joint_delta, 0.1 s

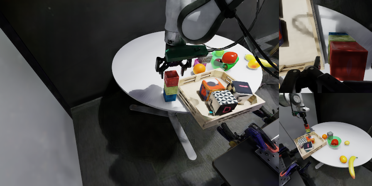R joints 8 22 15 -122 -9 143 49, 532 225 147, 0 0 -100, 32 95 0, 88. Camera 144 540 546, 66 -25 -71, -43 -90 -8

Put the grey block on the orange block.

R487469505501514470477501
